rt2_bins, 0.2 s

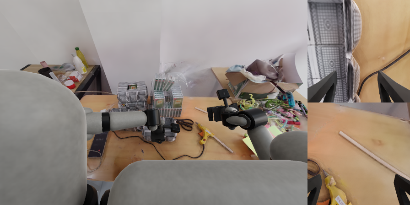R 459 -274 180, 73 -12 -67, 3 -98 21, 89. L 367 33 58, -2 -15 -99, -100 2 1, 50. Base. Camera 65 60 657, 69 1 -72, 0 -100 -1

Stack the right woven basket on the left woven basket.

0 128 128 128 128 128 128 2 128 128 123 128 128 128 115 128 128 128
